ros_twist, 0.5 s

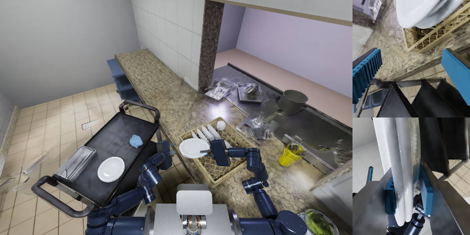R 418 -102 325, 29 80 -52, -51 -33 -79, 17. L 454 89 324, 71 -41 -57, -67 -14 -73, 60. Camera -94 40 1181, 70 3 -71, 1 -100 -3

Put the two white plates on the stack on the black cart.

right_twist: {linear: {x: 0.000, y: 0.000, z: 0.000}, angular: {x: 0.00, y: 0.00, z: 0.00}}
right_gripper: {position: 0.000}
left_twist: {linear: {x: -0.132, y: -0.126, z: 0.041}, angular: {x: 0.15, y: -0.13, z: -0.60}}
left_gripper: {position: 0.059}
